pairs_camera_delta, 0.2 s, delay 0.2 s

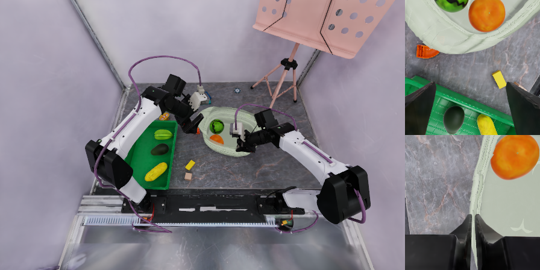R 158 63 796, -71 28 64, 12 -85 51, 4. L -48 -51 767, 57 23 79, 42 74 -52, 85. Camera 855, -3 -49 -87

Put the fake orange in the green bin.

R: position x=+2 y=-1 z=+2 rotation rx=+0.9 ry=+0.8 rz=+0.4 grip=-4 | L: position x=+93 y=-15 z=+7 rotation rx=+0.8 ry=-21.2 rz=-12.5 grip=+1
